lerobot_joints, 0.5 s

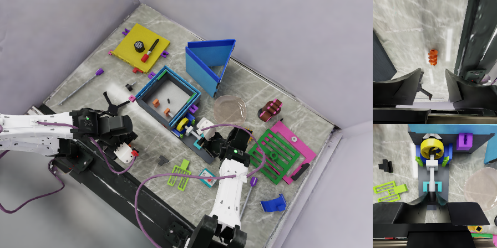R joints 12 107 70 -37 -44 -67, 352 -133 72, 5 72 -69, 100 -6 1, 22. L joints -43 78 48 -52 11 51, 158 148 75, -4 -25 -97, -99 11 1, 69. Camera 201 -149 883, 20 15 -97, 58 -81 0
{"right_j1.pos": 12.3, "right_j2.pos": 107.0, "right_j3.pos": 70.2, "right_j4.pos": -36.9, "right_j5.pos": -43.5, "right_j6.pos": -67.5, "right_grip.pos": 25, "left_j1.pos": -43.3, "left_j2.pos": 77.9, "left_j3.pos": 48.5, "left_j4.pos": -52.2, "left_j5.pos": 11.2, "left_j6.pos": 51.3, "left_grip.pos": 81}

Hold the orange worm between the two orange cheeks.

{"right_j1.pos": 12.3, "right_j2.pos": 107.0, "right_j3.pos": 70.2, "right_j4.pos": -36.9, "right_j5.pos": -43.5, "right_j6.pos": -67.6, "right_grip.pos": 7, "left_j1.pos": -44.8, "left_j2.pos": 79.0, "left_j3.pos": 41.9, "left_j4.pos": -41.2, "left_j5.pos": 10.0, "left_j6.pos": 49.5, "left_grip.pos": 63}
